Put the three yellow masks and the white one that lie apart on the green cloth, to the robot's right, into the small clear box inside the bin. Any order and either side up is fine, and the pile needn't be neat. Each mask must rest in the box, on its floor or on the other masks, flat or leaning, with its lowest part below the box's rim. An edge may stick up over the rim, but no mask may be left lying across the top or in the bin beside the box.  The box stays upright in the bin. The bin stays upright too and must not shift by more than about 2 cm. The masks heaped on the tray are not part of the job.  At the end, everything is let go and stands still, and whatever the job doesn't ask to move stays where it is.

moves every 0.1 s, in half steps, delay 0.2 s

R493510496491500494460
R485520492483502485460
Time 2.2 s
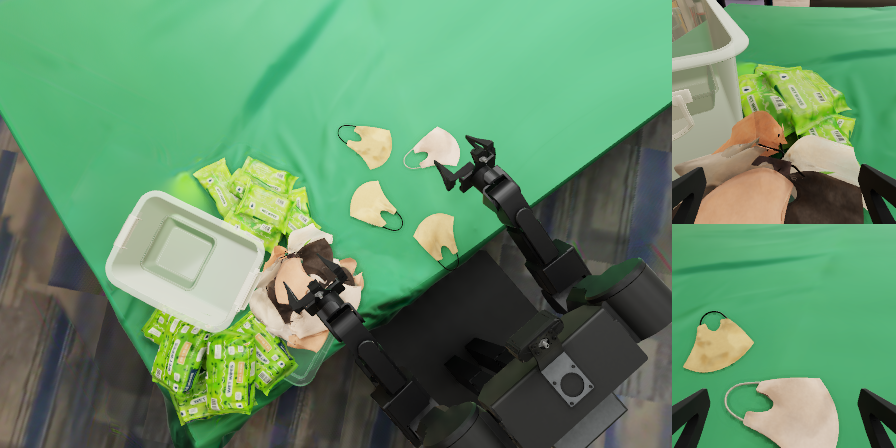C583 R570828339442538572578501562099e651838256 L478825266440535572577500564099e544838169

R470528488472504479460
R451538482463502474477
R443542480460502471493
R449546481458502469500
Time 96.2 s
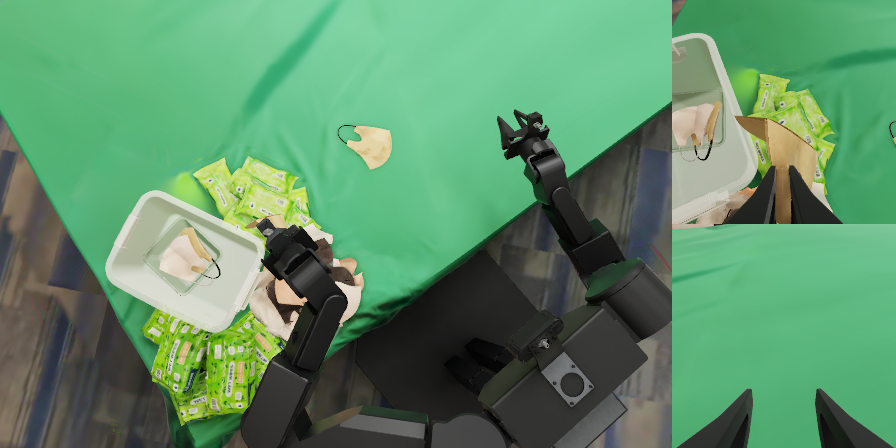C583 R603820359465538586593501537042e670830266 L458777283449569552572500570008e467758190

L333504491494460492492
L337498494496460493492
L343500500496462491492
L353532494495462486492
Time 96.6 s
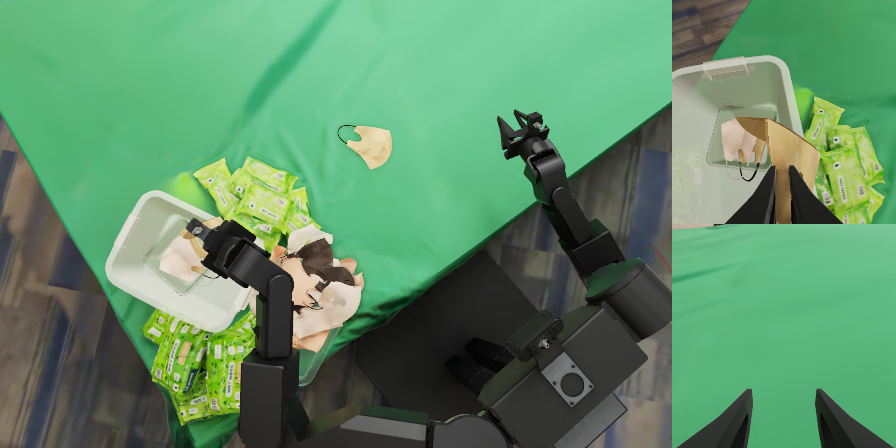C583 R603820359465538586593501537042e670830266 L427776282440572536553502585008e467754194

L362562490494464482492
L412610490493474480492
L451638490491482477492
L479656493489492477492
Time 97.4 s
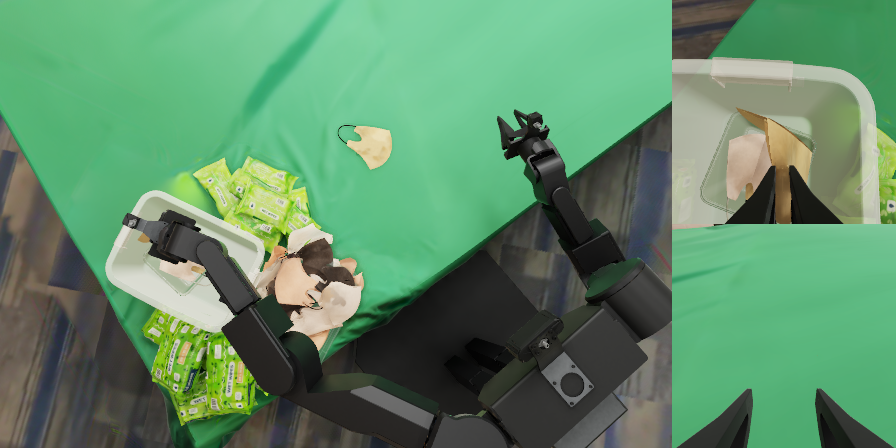C583 R603820359465538586593501537042e670830266 L401810285448584519536501593008e473760217

L502570482498492491492
L501538488499496496492
L504526491
L508522485497498495492
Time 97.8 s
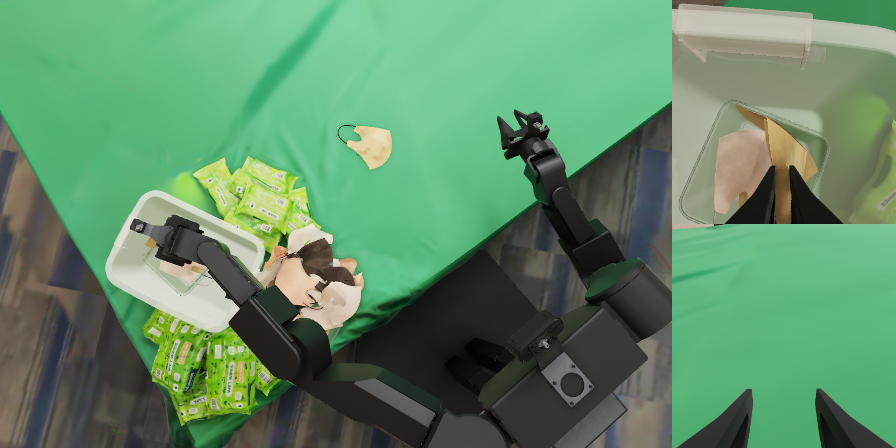C583 R603820359465538586593501537042e670830266 L400820284450585518534501594008e476764221

L507522479498498493492
L510526467498500493492
L503526447498498493492
L502532443
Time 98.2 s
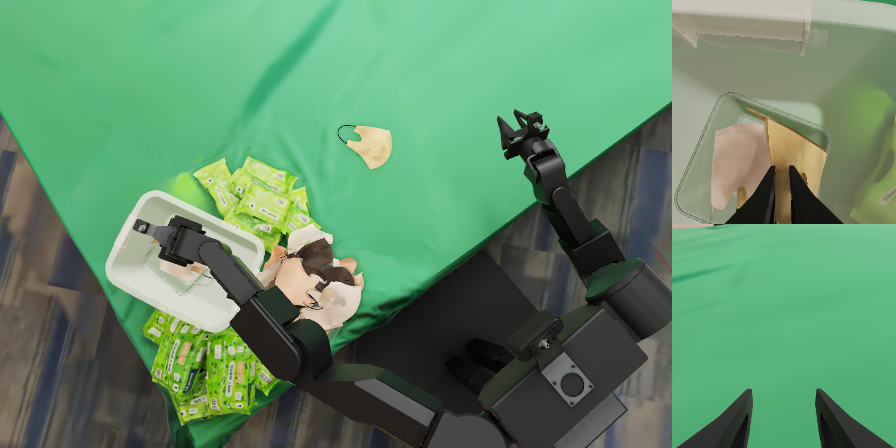C583 R603820359465538586593501537042e670830266 L402822283452586517534501594008e475766218

L506536452
L515540467
L515544467
L511546466
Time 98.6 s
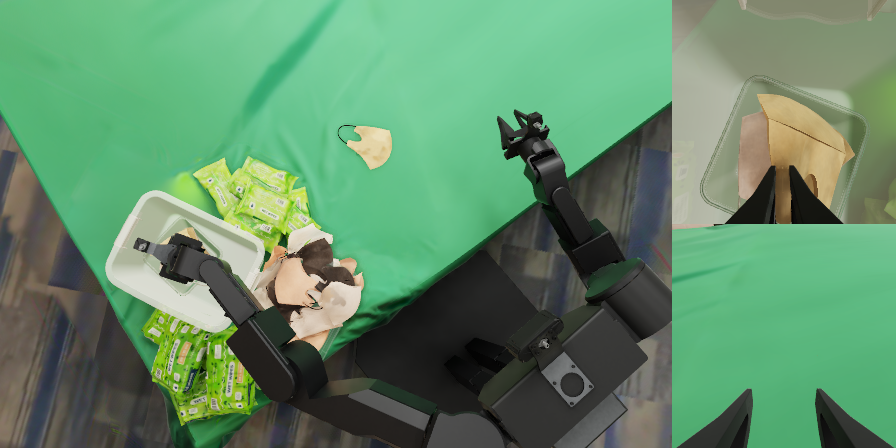C583 R603820359465538586593501537042e670830266 L402828273453587516534501594008e473771208

L507548463
L506550467
L505550470
L504540474
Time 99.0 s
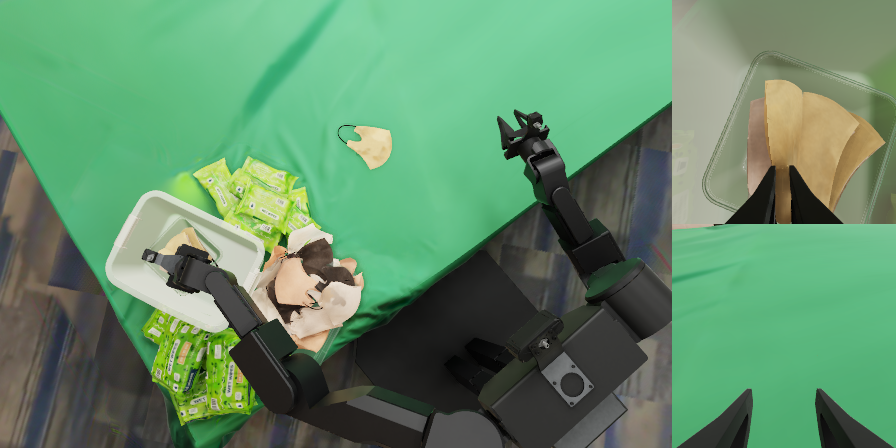C583 R603820359465538586593501537042e670830266 L403836268453587516534501594008e473776203

L503532478
L500520484
L501514488
L501510488
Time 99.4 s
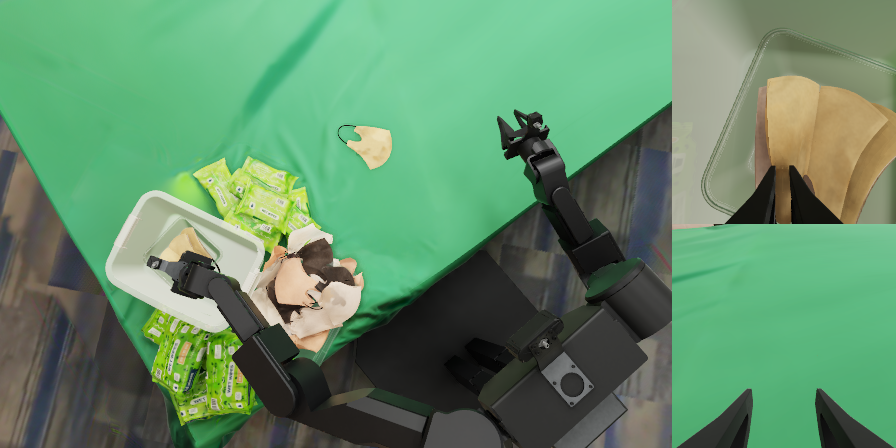C583 R603820359465538586593501537042e670830266 L404841266453587516534501594008e473779201

L501510488
L501510488
L501510488
L500508490
L501504496
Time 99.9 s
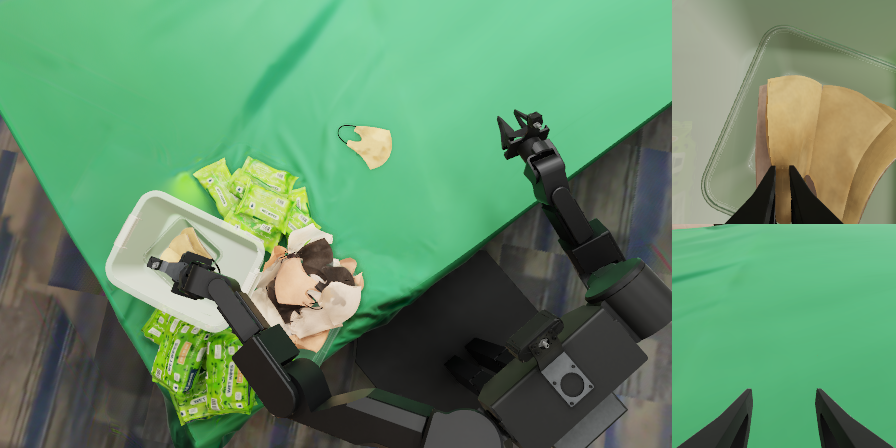C583 R603820359465538586593501537042e670830266 L404841264454587516534501594008e473779200

hold
hold
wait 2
L500498502500500500534
L499492506500500500534
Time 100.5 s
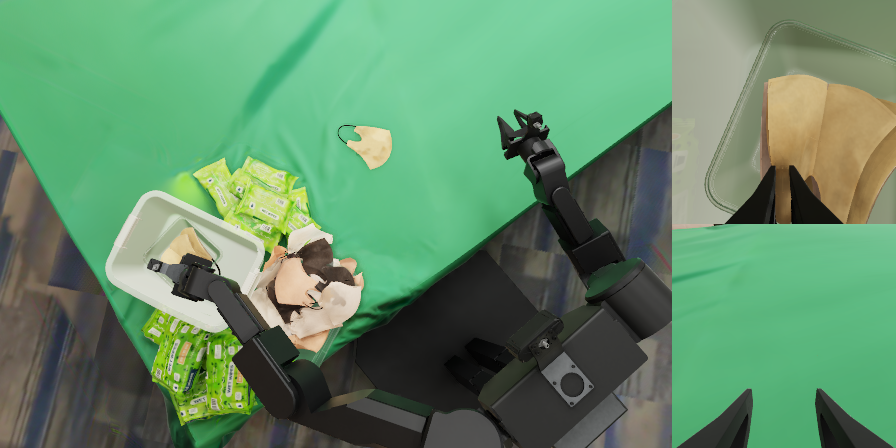C583 R603820359465538586593501537042e670830266 L404842264454587516534501594008e473779200

L500478510501502502526
L503466513501502504506
L509428523503506511500
L511396530506510516500
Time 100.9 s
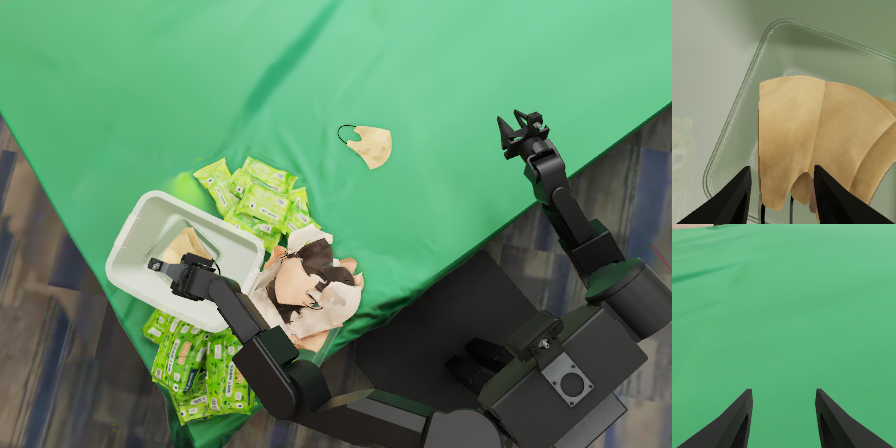C583 R603820359465538586593501537042e670830266 L405840265454588516534500594040e472778198

L516360537509522521500
L517340537510526525500
L539346541510530525500
L562362550511534521500e492478465
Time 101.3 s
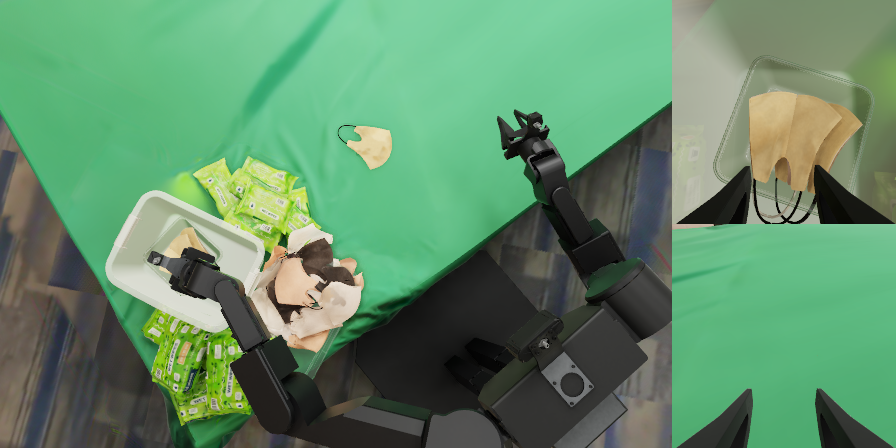C583 R603820359465538586593501537042e670830266 L408818269448581525543500590040e470774192

L600416568508538516500e501506486
L627458579510538511500
L644502577504538507500
L646512578503538505500
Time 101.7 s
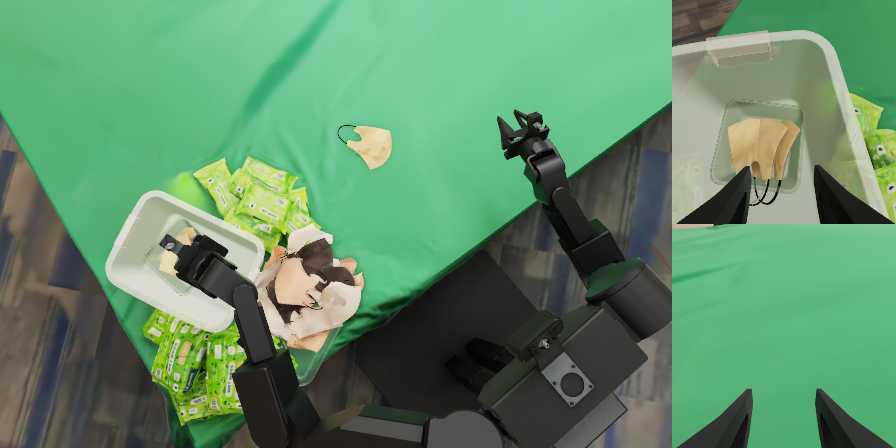C583 R603820359465538586593501537042e670830266 L423798279446573542562500579040e469772187

L649512587503538505500
L647514586503538505500
L647528582501538502500
L640536576501536502500e529552559
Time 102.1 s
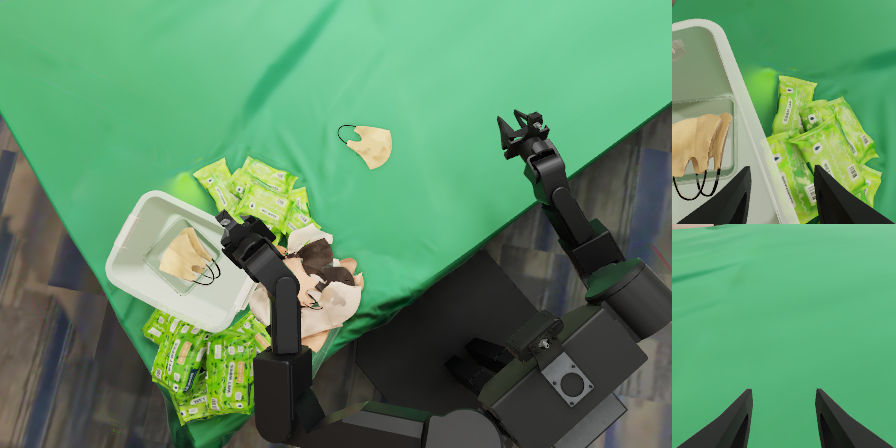C583 R603820359465538586593501537042e670830266 L450801293456571555578500562040e471778192

L639544578501534502500e534556562
L639552578501532496500
L631550578500534500500
L625554577500532502500
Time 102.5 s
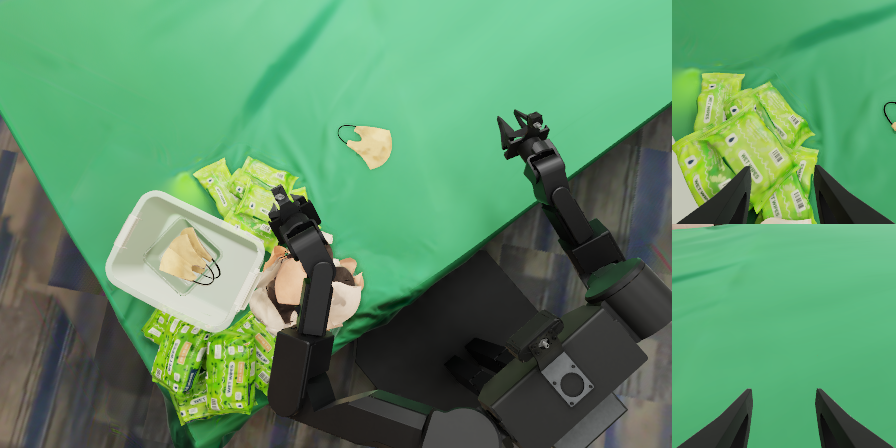C583 R603820359465538586593501537042e670830266 L476809308470570565590500543040e477786203

L620564573498530501500
L618570571496528501500e553542569
L613570569496528501500e559540570
L616572572496528499500
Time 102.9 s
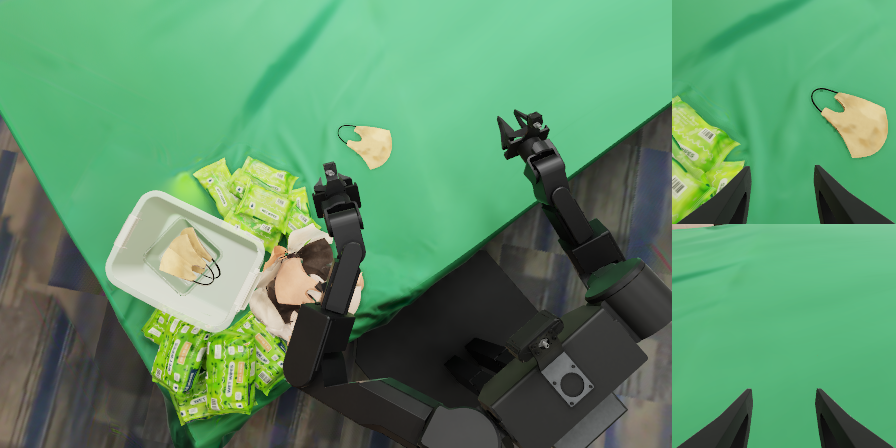C583 R603820359465538586593501537042e670830266 L501818322485569571598501520040e484792216

L605578567494524500500
L599584564491522502500
L585588554487518503500
L573588545487514503500
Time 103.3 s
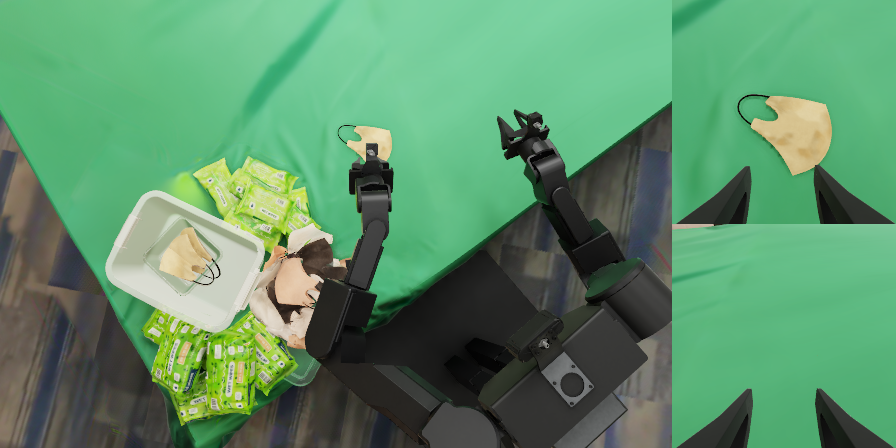C583 R603820359465538586593501537042e670830266 L522829334499569572600500501040e494797227

L544566532489506503500
L524552518489502501500
L508528510495502503500
L501516504
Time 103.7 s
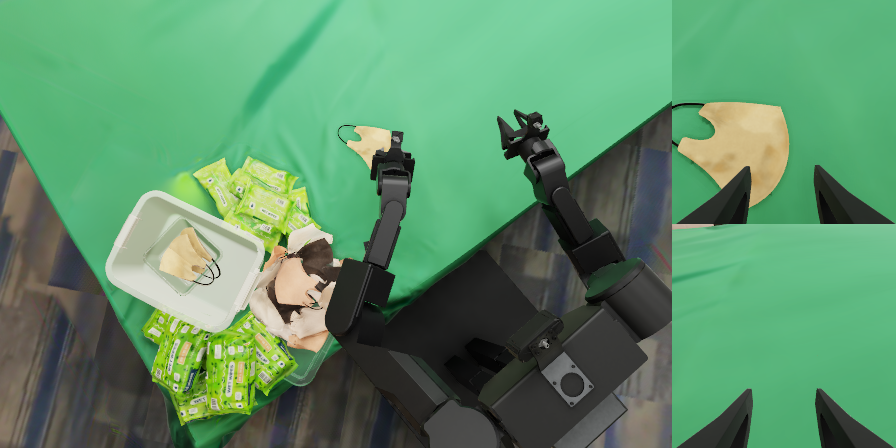C583 R603820359465538586593501537042e670830266 L536842342506573568600500491040e504798238

L501508502
L501508502
L503508503
L503504503
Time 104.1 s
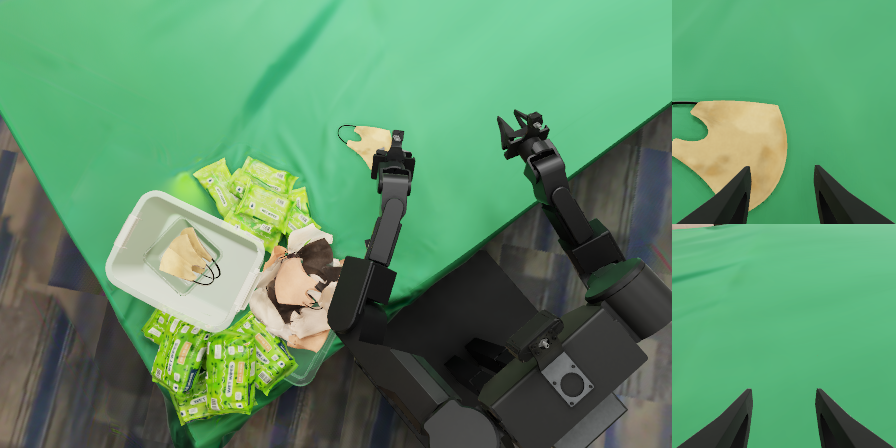C583 R603820359465538586593501537042e670830266 L535843342506574567600500491040e505798239

L503500503
hold
hold
hold
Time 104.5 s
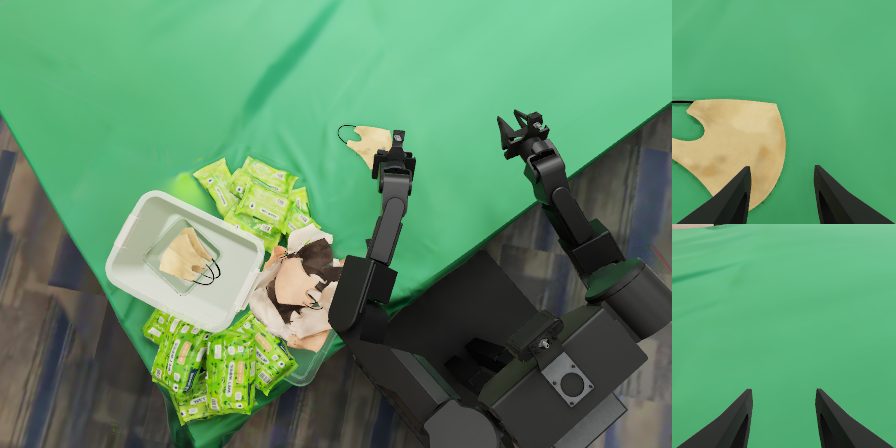C583 R603820359465538586593501537042e670830266 L536844343506575566600500491040e506798240

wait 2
L500506506
L501514513498500500500
L502530525494498500500
L500542535494498500500
L496544532494498500500
L486546521494494500500
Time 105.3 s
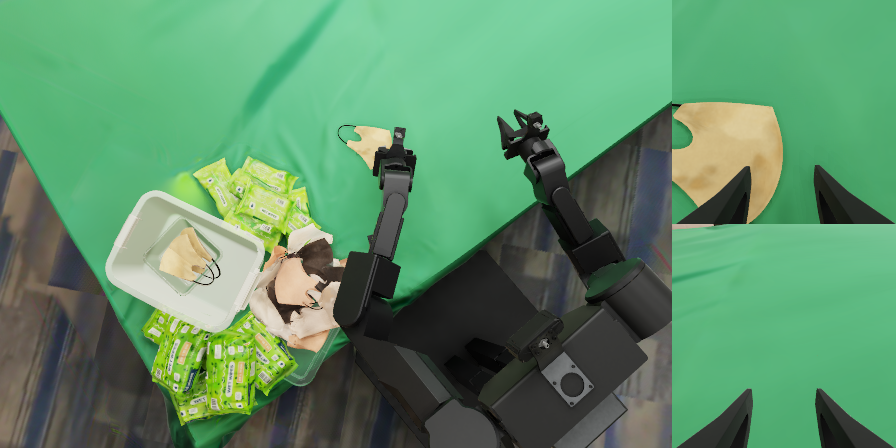C583 R603820359465538586593501537042e670830266 L538849347506575565599501490040e509798243

L481538510496494501500
L487528501
L494512500
L496506499
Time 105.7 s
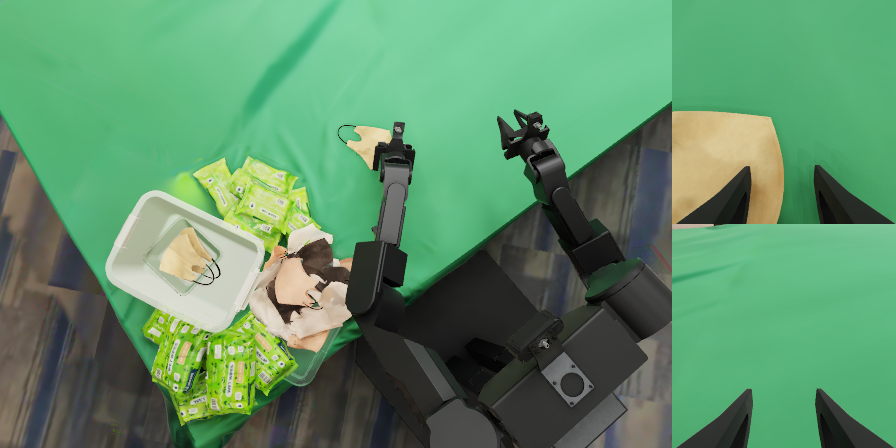C583 R603820359465538586593501537042e670830266 L537856350504577564600501491040e515797248

L497504497
L497504497
L496504499
L496502499
L495504497
L497504497
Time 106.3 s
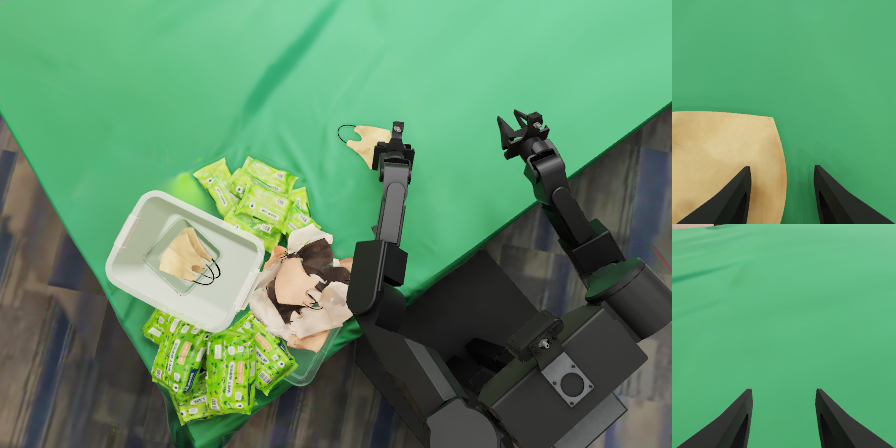C583 R603820359465538586593501537042e670830266 L537856350505577564600501492040e515796248

L496502499
L496502499
L496502499
L497502497
L497502497
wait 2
L500500500500500500460
L500500500500500500460
L504502499500502498474
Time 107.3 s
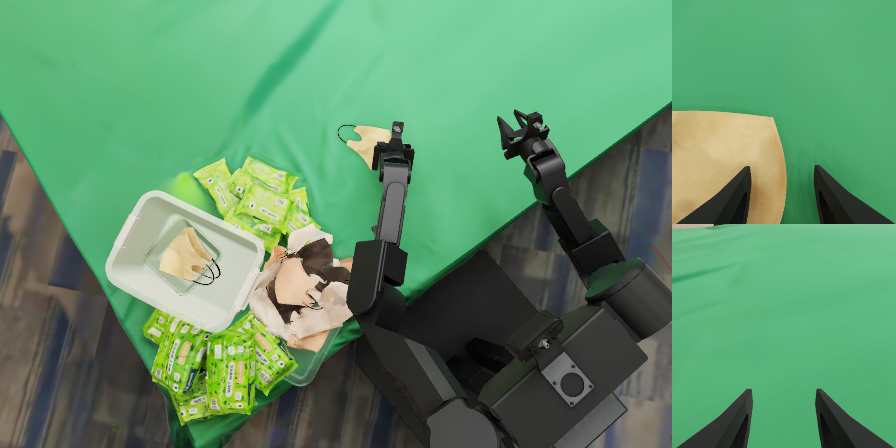C583 R603820359465538586593501537042e670830266 L536856351504577564600501492025e515796248

L506502500500502498492
L504502499500500500492
L502500499500500500492
hold
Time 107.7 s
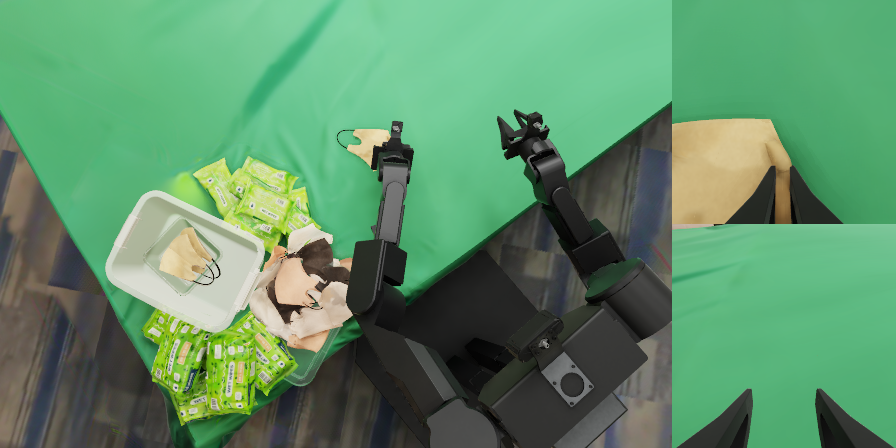C583 R603820359465538586593501537042e670830266 L536856351504577564600501492008e515796248

L504500499
L506500500
L504500499
L501488496
L500474494500498498492
L494438490504496499492
L484406488508494500492
L481368487515492500492
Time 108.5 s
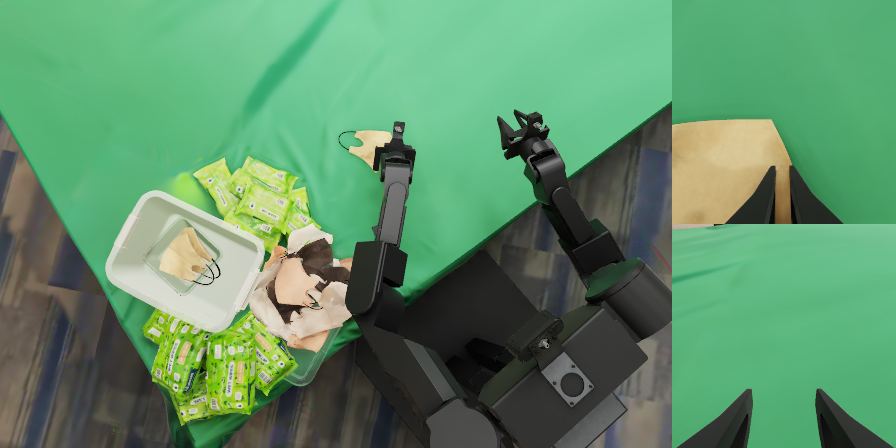C583 R603820359465538586593501537042e670830266 L537854348503579561600501494008e512796246

L481350485515492500492
L482342489518494500492
L482348491520492503492
L487390493514496501492
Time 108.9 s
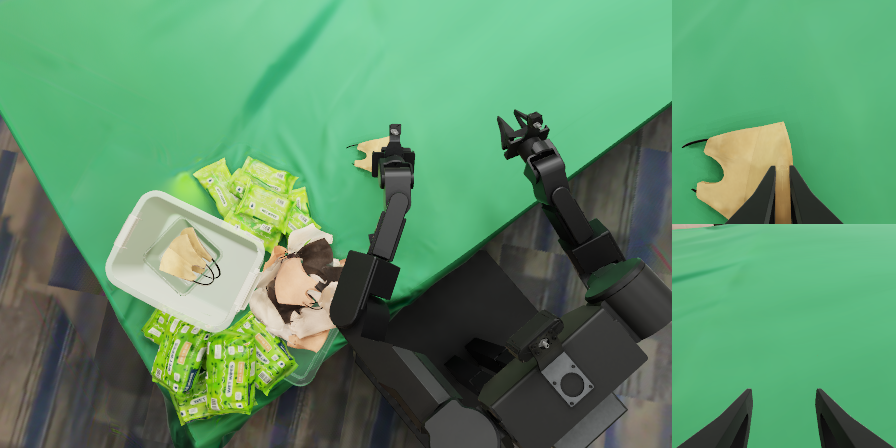C583 R603820359465538586593501537042e670830266 L533833342499577564600499502008e504795241

L492422498512500501492
L489452501508498502492
L489468503505498503492
L486474507505498503492
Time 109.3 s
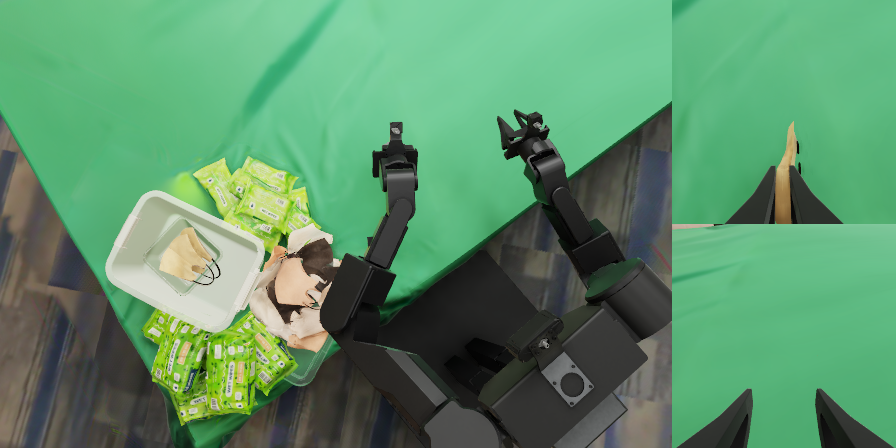C583 R603820359465538586593501537042e670830266 L532821340498574567600499504008e500792239

L488474507505500503492e498498500
L488474507505500503492
L490476508506498500492
L497486503
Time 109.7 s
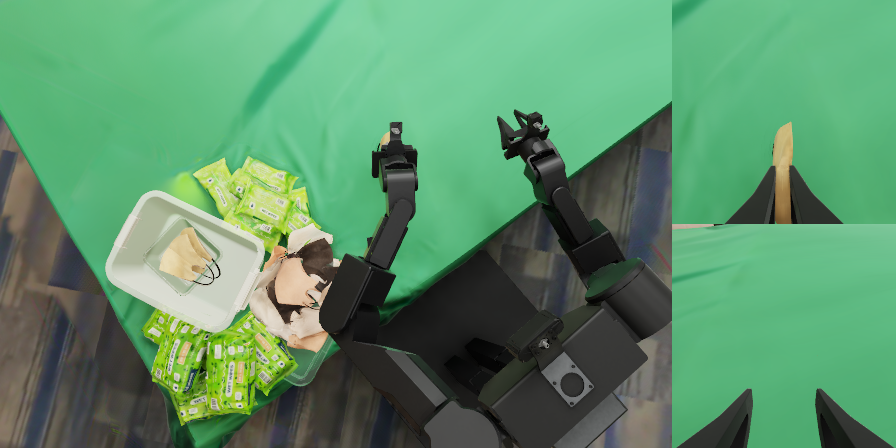C583 R603820359465538586593501537042e670830266 L531820341497574568600500505008e500792239

L497488503
L495490503
L495494503
L498496501
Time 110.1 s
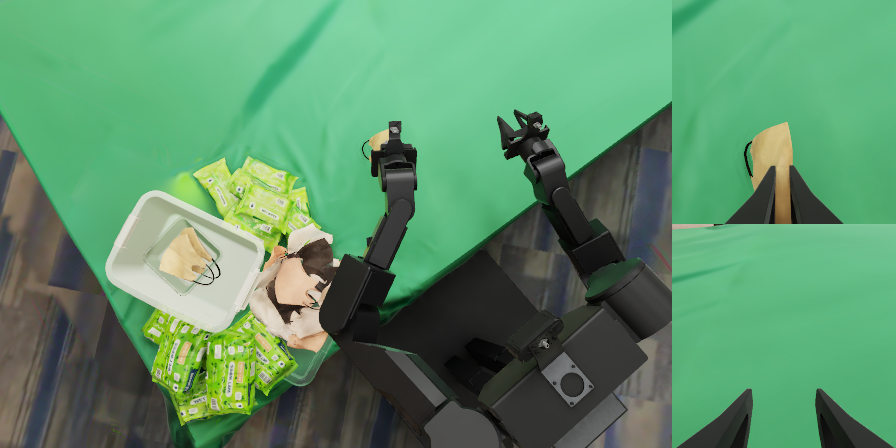C583 R603820359465538586593501537042e670830266 L531818341497573568600499505008e500792239

hold
hold
hold
hold
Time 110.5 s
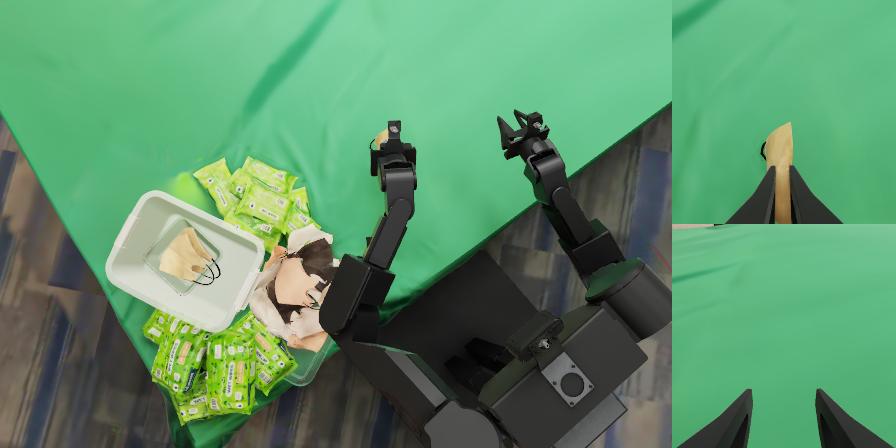C583 R603820359465538586593501537042e670830266 L531818341496573569600500506008e500792239

hold
hold
hold
hold
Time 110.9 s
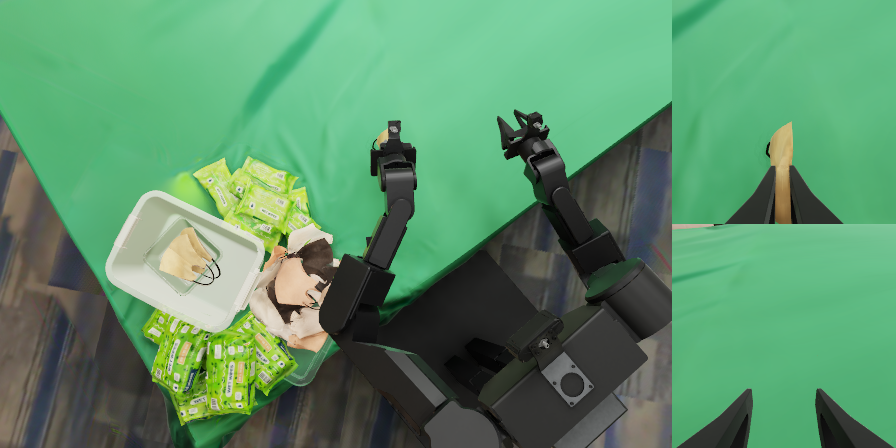C583 R603820359465538586593501537042e670830266 L531818341496573569600500506008e500792239

hold
hold
hold
hold
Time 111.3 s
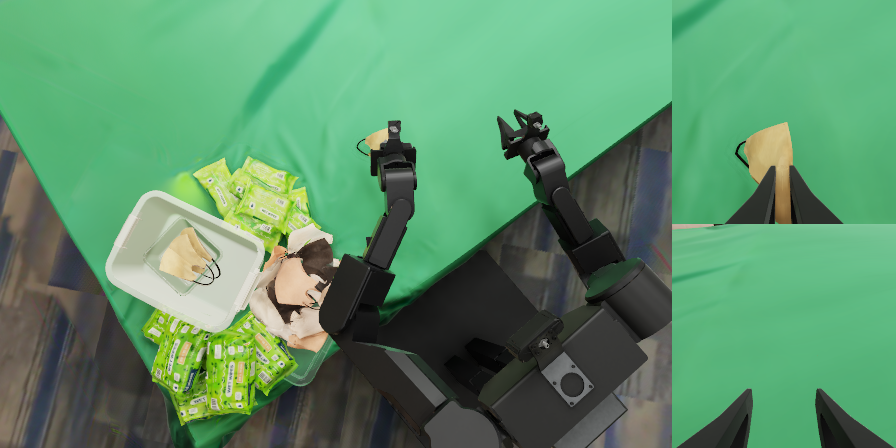C583 R603820359465538586593501537042e670830266 L531818341496573569600500506008e500792239

hold
hold
hold
hold
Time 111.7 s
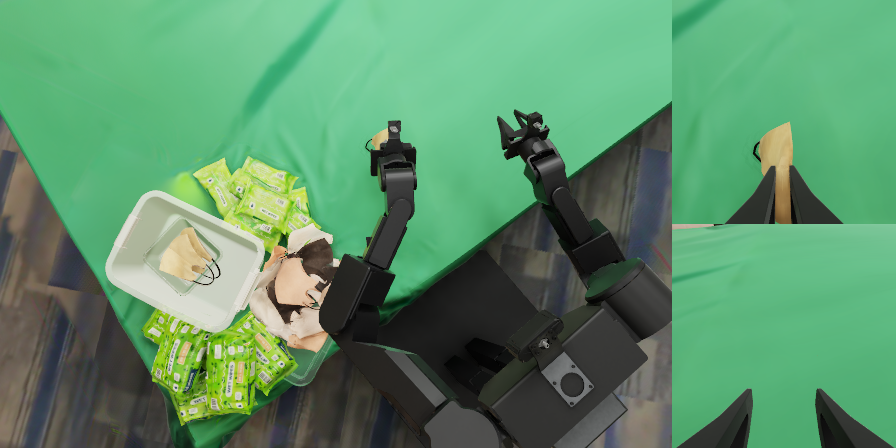C583 R603820359465538586593501537042e670830266 L531818341496573569600500506008e500792239

hold
hold
hold
hold
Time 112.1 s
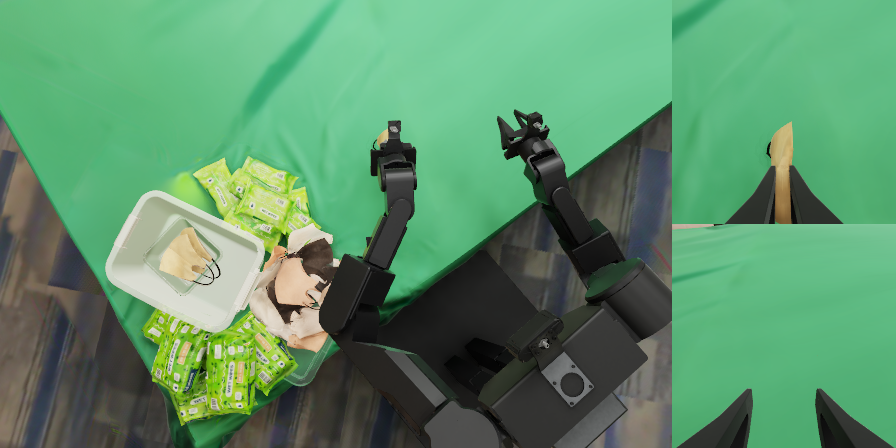C583 R603820359465538586593501537042e670830266 L531818341496573569600500506008e500792239

hold
hold
hold
hold
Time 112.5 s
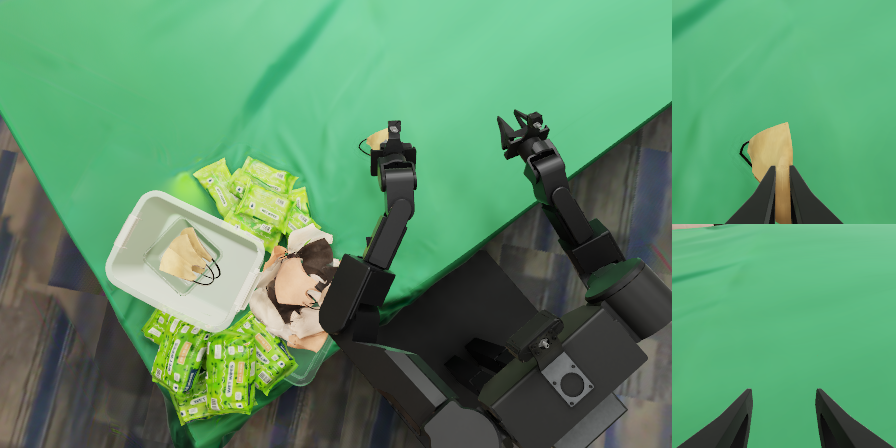C583 R603820359465538586593501537042e670830266 L531818341496573569600500506008e500792239

hold
hold
hold
hold
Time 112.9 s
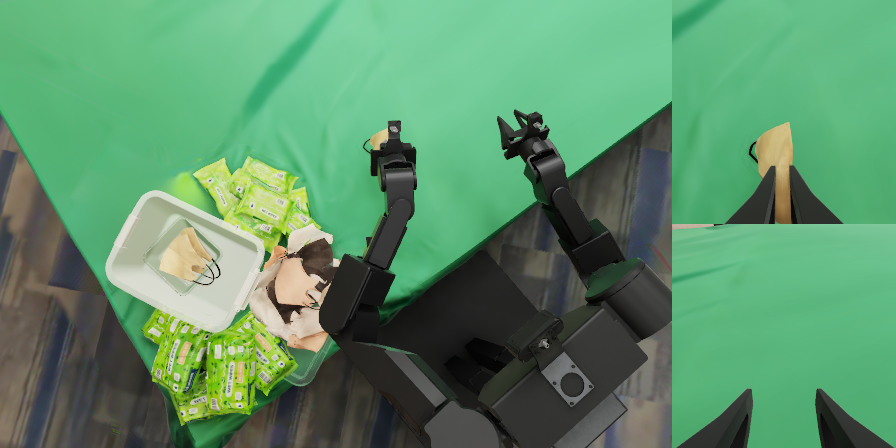C583 R603820359465538586593501537042e670830266 L531818341496573569600500506008e500792239

hold
hold
hold
hold
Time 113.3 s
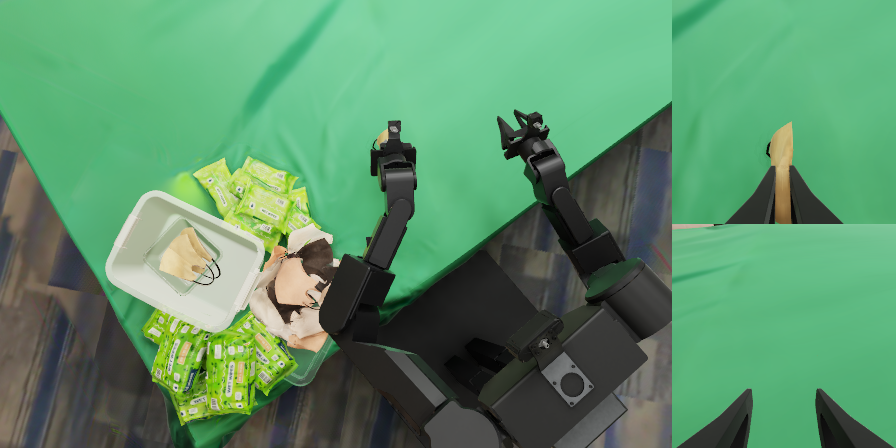C583 R603820359465538586593501537042e670830266 L531818341496572569600500506008e499792239

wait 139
L487494493500498500492
L477486486500494500492
L446466470502488500492
L420450457504484501492
L392432444507480504492
L382422436507478504492
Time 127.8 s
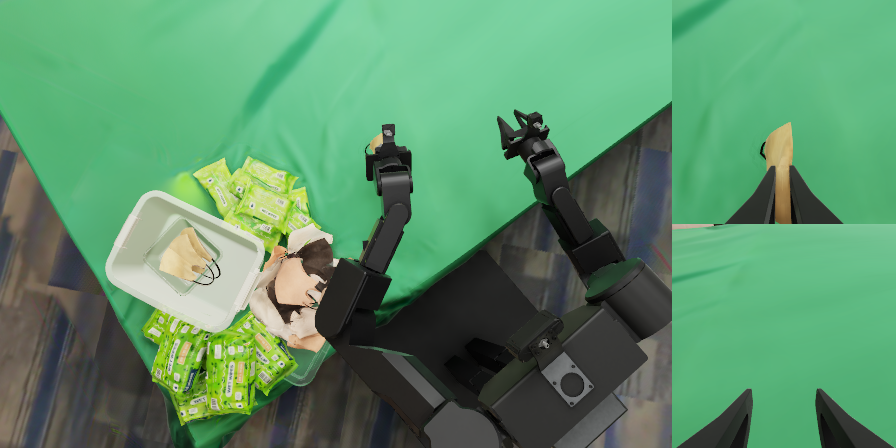C583 R603820359465538586593501537042e670830266 L523814336492573568599499512008e495791234

L381418431507478504492
L385416432507478504492e449476432
L387418431507476504492e453474433
L387420433508476502492
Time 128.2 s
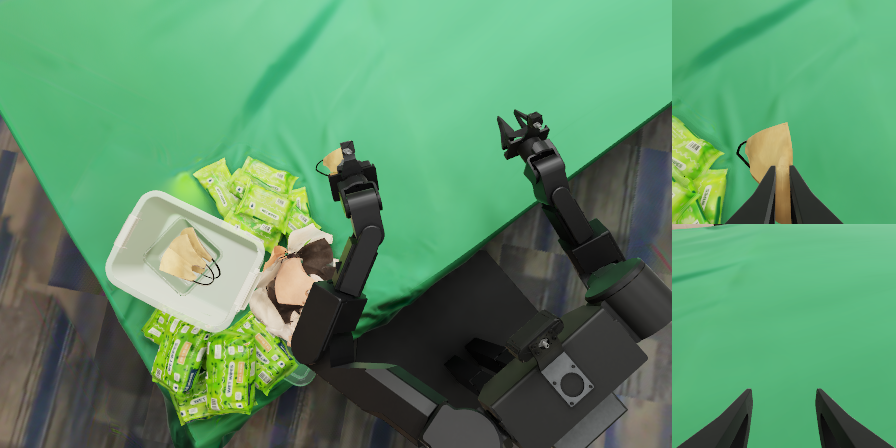C583 R603820359465538586593501537042e670830266 L499800322480571567596501528008e484786221

L384420430505478503492
L380420429506476501492
L377432432504476501492
L374442434502476500492
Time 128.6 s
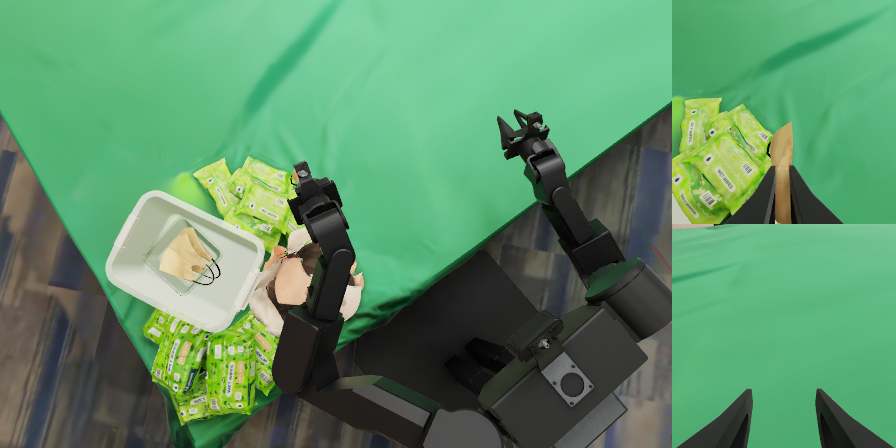C583 R603820359465538586593501537042e670830266 L476785309467569565590501544008e475779209

L363458437500474500492
L351474438497472497492e477452445
L346490441495472495492e481454454
L340494439492472498492
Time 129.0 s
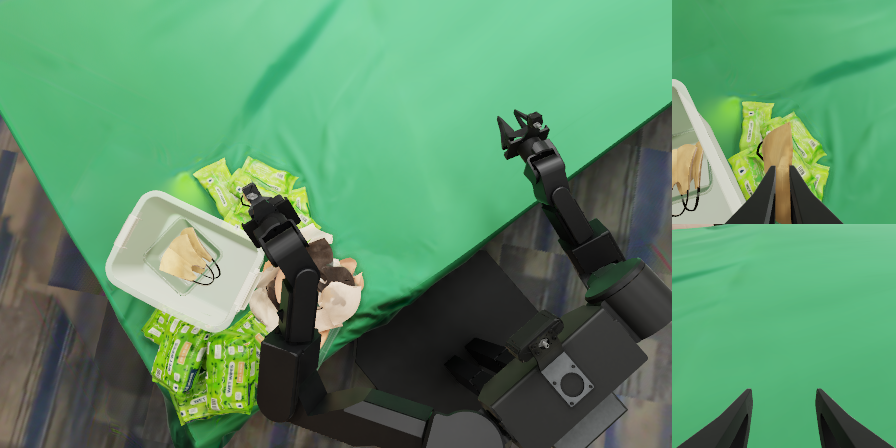C583 R603820359465538586593501537042e670830266 L452776297459569560582499557008e470772198

L345506443492472492492
L344504440494472490492
L340498437496470493492
L337500433496470493492
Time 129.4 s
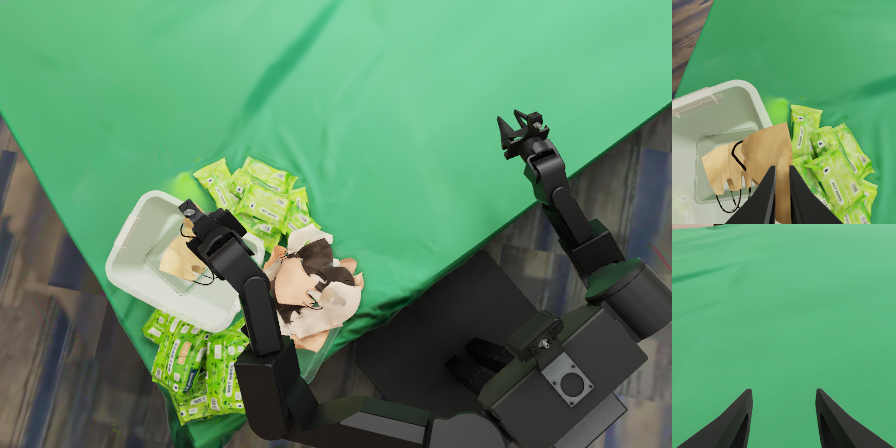C583 R603820359465538586593501537042e670830266 L425775288452572551574501567008e468764193

L354538439494472490492
L373574446495474488492
L425622471495484488492
L466652487495492488492
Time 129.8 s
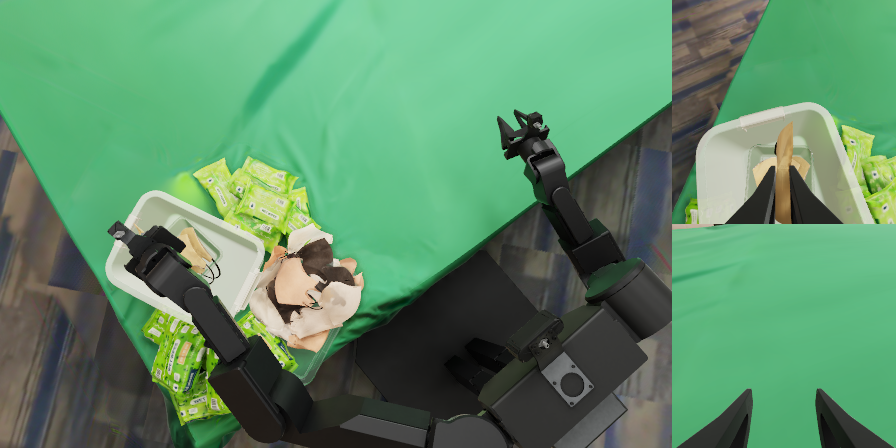C583 R603820359465538586593501537042e670830266 L396776277445573542562502578008e467759195

L491664496494498490492
L494666492494496490492
L498636493496496493492
L500614492496496493492
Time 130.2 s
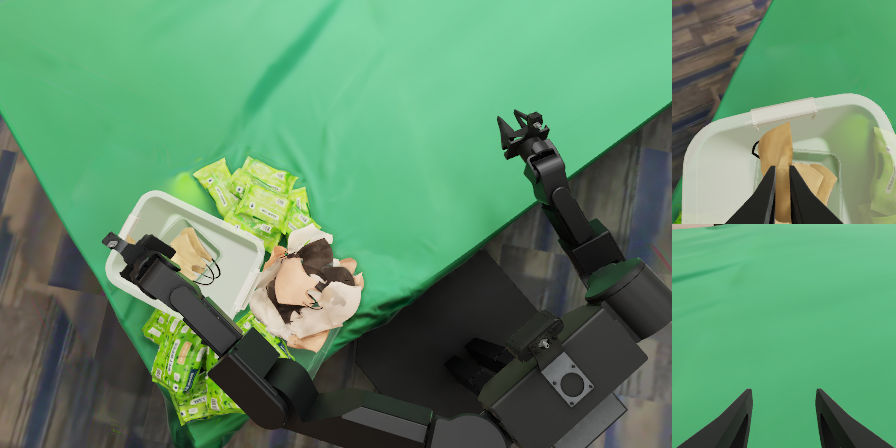C583 R603820359465538586593501537042e670830266 L390803277446574540560501580008e469764200

L502584492495498495492
L502568490495496495492e510524517
L504542493e506520508
L507528498
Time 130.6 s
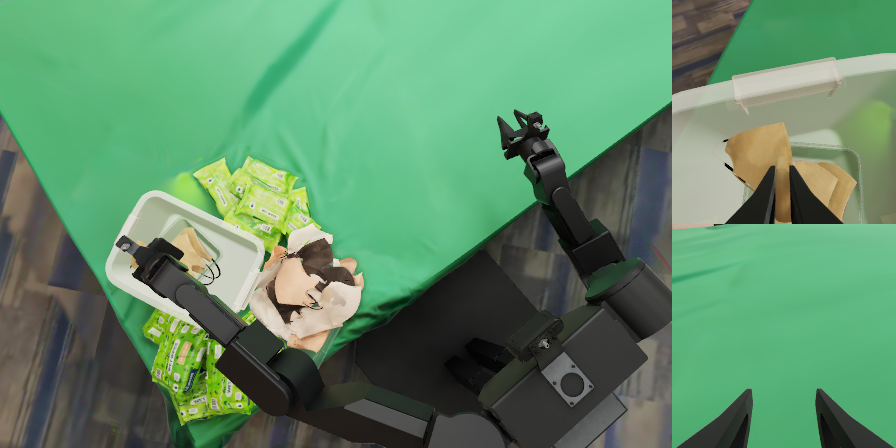C583 R603820359465538586593501537042e670830266 L390816276447575538560502580008e471769204

L509522496500500494492
L512524493497502489492
L521530497497504487492
L523532498498502485492
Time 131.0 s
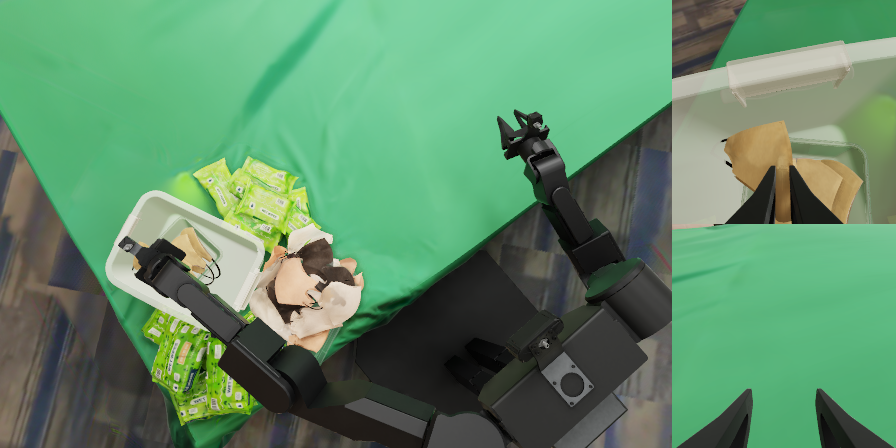C583 R603820359465538586593501537042e670830266 L391819276449578538561501579008e471770204

L532534506500506485492
L535532515501508486492
L539536518504510484492
L543534527506512485492
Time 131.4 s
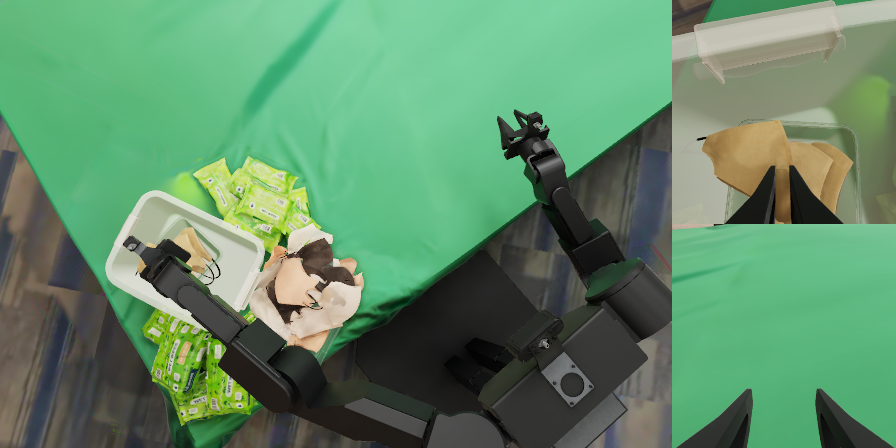C583 R603820359465538586593501537042e670830266 L396824276458582538563496577008e471771204

L544540523506514485492
L543546519506514485492
L535552507502510484492
L533554500502506484492
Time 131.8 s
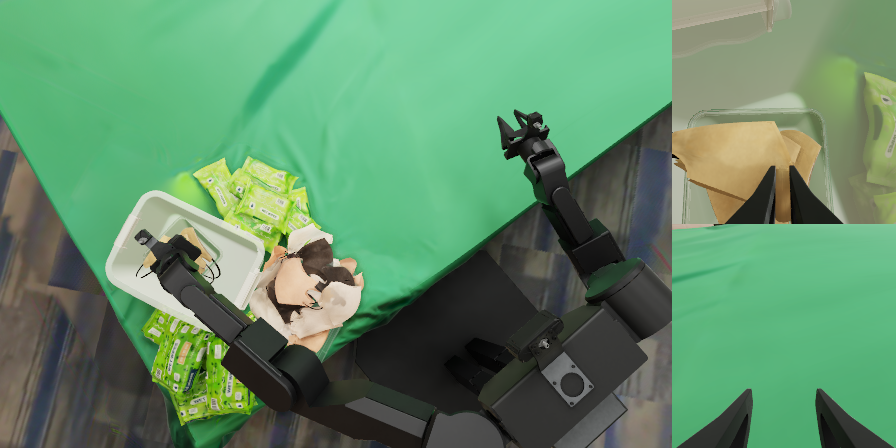C583 R603820359465538586593501537042e670830266 L403828282469583547571487569008e472774205

L530554497501504488492
L530556495500504490492
L526552494500502492492
L522548493500502494492
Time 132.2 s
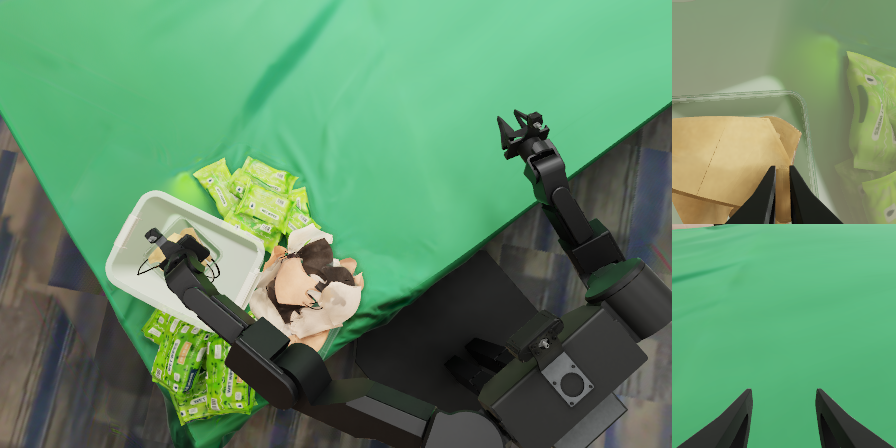C583 R603820359465538586593501537042e670830266 L408834283477583551573481565008e473776205

L518540492
L515534491497500495492
L510530492
L510530492
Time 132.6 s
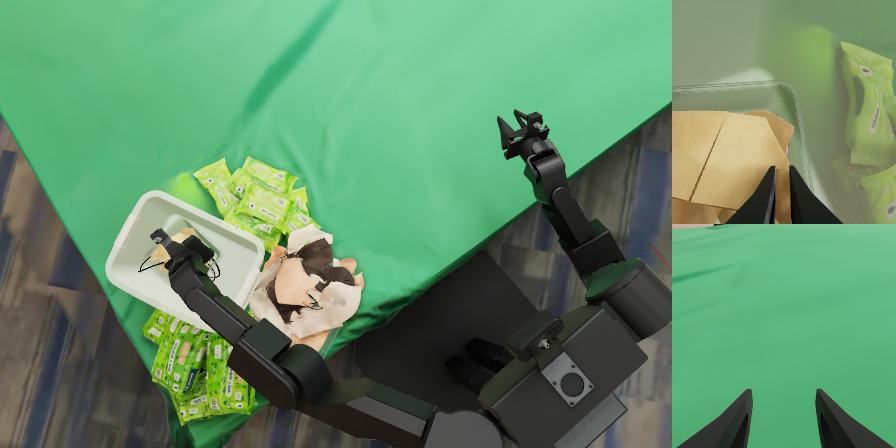C583 R603820359465538586593501537042e670830266 L409836283479583552574479563008e473778205

L510530492497498495492
L510530492497498495492
L508526492
L501512494
